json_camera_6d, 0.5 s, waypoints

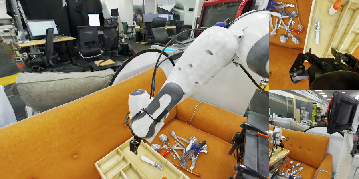R 31 319 732, 6 89 45, -57 39 -72, 84. Camera 848, -3 -87 -49
{"arm": {"position": [0.031, 0.319, 0.732], "rotation": [0.817, 0.216, -0.534, -0.574, 0.394, -0.718], "gripper": 0.084}}

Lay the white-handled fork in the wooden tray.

{"arm": {"position": [0.049, 0.304, 0.720], "rotation": [0.825, 0.196, -0.530, -0.559, 0.425, -0.712], "gripper": 0.087}}
